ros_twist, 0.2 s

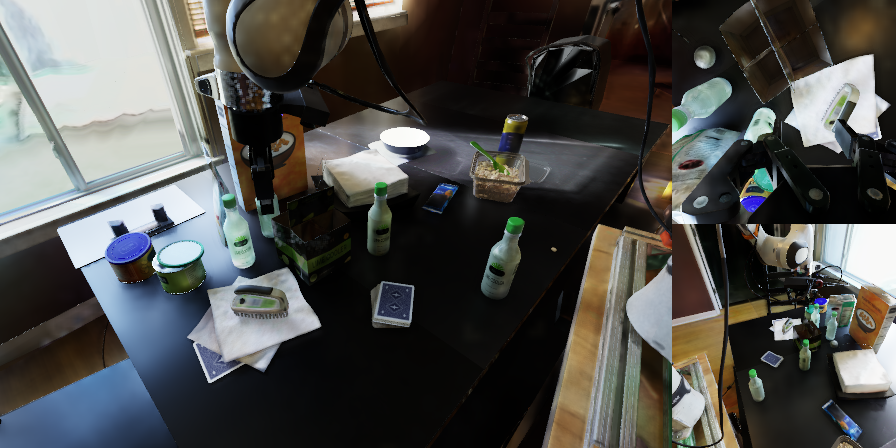R 607 164 194, 4 0 -100, -73 69 -3, 55. Camera 202 507 517, 48 -64 -59, -81 -58 -4

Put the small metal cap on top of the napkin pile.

twist: {linear: {x: 0.054, y: -0.123, z: 0.033}, angular: {x: 0.03, y: -0.04, z: 0.34}}
gripper: {position: 0.055}
